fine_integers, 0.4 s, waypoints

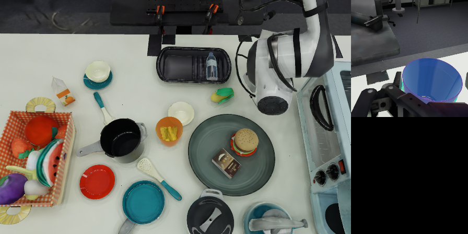R 372 291 91, -88 33 -35, 35 94 1, 88. Camera 972 -54 749, -45 0 -89, 1 100 0
37151,29131,9150,-3363,-19059,-2469,8766

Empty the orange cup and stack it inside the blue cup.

37717,28568,10346,-3404,-19055,-2386,8776
